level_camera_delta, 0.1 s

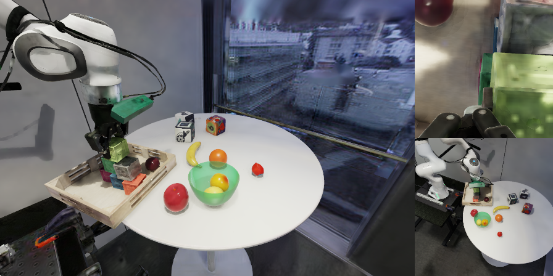R -293 294 458, -13 99 6, -27 2 -96, 53. Camera 429, 0 48 88, 100 1 0

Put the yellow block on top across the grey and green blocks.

R504511500498499499461
